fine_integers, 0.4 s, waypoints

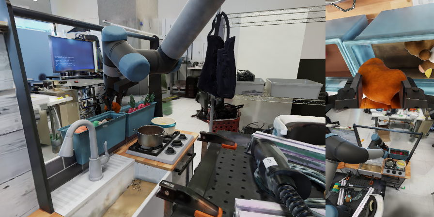R 792 -212 329, 37 -33 -87, 23 94 -26, 32. Camera 274 355 502, 45 -86 -25, -89 -46 0
79175,-21207,32896,2413,26837,-4314,3231

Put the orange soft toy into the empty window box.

79678,-20903,29709,2370,26877,-4266,3
